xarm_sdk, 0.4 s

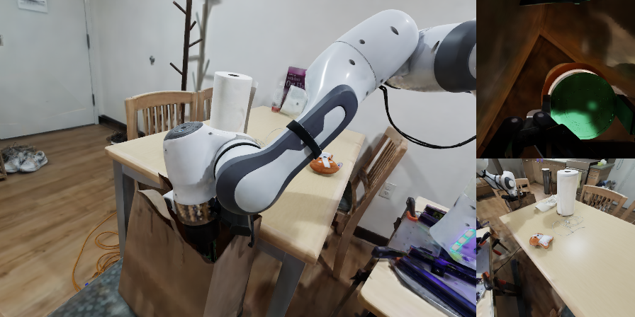R 397 521 -87, -18 -17 -97, -73 68 1, 69. Camera 128 815 390, 59 -69 -42, -70 -69 16
arm.set_servo_cartesian([397.1, 520.8, -86.6, 179.4, -14.3, -132.8])
arm.set_gripper_position(669)

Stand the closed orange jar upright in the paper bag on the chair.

arm.set_servo_cartesian([400.7, 523.2, -92.9, 179.9, -13.6, -133.1])
arm.set_gripper_position(284)
